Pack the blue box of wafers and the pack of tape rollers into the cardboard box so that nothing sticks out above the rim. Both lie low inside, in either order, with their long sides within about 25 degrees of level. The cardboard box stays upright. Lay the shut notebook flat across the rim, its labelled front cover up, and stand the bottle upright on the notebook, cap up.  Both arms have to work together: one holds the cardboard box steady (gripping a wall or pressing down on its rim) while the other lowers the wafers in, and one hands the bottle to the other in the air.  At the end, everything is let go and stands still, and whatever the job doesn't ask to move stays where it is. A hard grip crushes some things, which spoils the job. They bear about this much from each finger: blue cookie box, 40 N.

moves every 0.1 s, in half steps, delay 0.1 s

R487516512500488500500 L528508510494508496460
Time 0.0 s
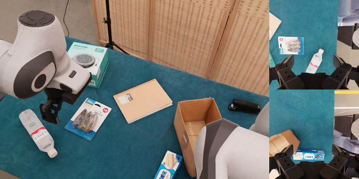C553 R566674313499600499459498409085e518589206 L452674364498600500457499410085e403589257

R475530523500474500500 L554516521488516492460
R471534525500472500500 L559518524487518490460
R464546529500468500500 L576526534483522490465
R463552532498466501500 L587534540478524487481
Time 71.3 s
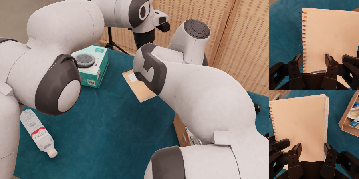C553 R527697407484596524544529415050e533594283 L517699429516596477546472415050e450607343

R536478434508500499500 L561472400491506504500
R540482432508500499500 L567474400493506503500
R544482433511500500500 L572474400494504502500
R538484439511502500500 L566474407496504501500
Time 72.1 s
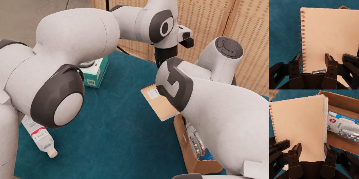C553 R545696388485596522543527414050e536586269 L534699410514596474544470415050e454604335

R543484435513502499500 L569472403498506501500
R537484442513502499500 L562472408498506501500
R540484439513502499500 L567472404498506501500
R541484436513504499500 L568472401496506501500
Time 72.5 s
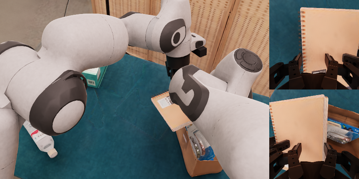C553 R553696379485596523542527413050e537584262 L542699400514596474543470415050e456603332

R537486442513504499500 L562472408496506501500
R540488439513504499500 L566476407496506501500
R542490438512504497500 L569478403498506501500
R532492451512502497500 L557480417498506501500
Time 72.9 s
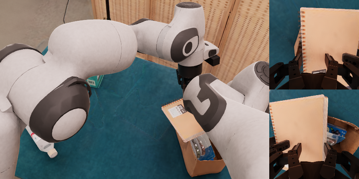C553 R562696369485596523541527413050e537583256 L551699391514595474542470414050e458602330

R518512465512502497500 L545500430498506501500
R504530479512502497500 L530520445496506501500
R493542492512502497500 L520532458
R489546500509502496500 L516536465
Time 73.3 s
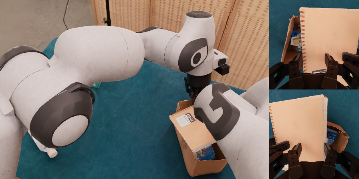C553 R567699362485596524540528413050e538582253 L556702384513596474541471414050e460603328

R489542509509502496500 L517534474
R488540513507500497500 L520528479
R489530511507500497500 L519514488
R490522508507500495500 L517502493
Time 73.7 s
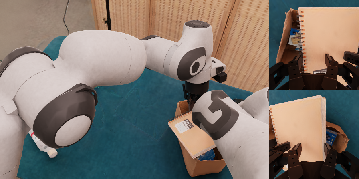C553 R567705361485595525540530413050e538582255 L555708383513596473542471414050e461604328

R490512508507500495500 L515500494
R489504504507500497500 L513498499
R489500500507500497500 L510496504497506499500
R492500497507500497500 L508494510497506499500
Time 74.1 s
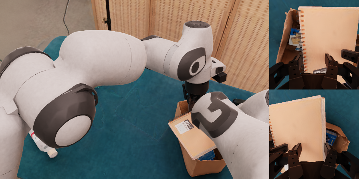C553 R568707361485595526540530413050e539583257 L555708383513596474542471414050e461604328

R495498493506500498500 L508494514497506499500
R494500490506500498500 L507492517497506499500
R494500490 L507492517497506499500
R494500490 L507492517497506499500
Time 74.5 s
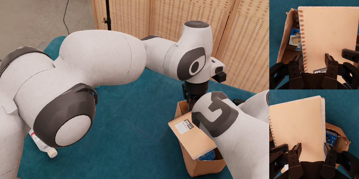C553 R568707362485595526540530414050e539583257 L555708383513596474542471414050e461604329

R493500488 L506492515497506499500
R493500488 L506492515497506499500
R493500488 L508492514
R492500486 L510492513
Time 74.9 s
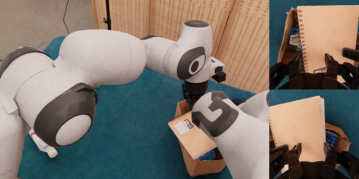C553 R568707362485595527540531414050e539583257 L555708383512595473541470414050e461604329

R493500483 L510492513
R493500483 L508492510
R496498484 L505494507
R498498486 L500498506
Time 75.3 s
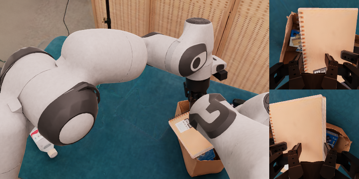C553 R567707362486595529541532414050e538583256 L556707384512595471540469414050e462605330

R503498490 L495500504
R504500494 L493502505
R506502498 L493502503
R506502500 L494502502
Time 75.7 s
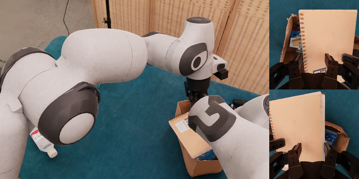C553 R566707360486595529541532415050e538582255 L556707385513595472540469414050e462606330

R506502500 L494502502
R506502500 L496502500
R504502500 L496502500
L496502500
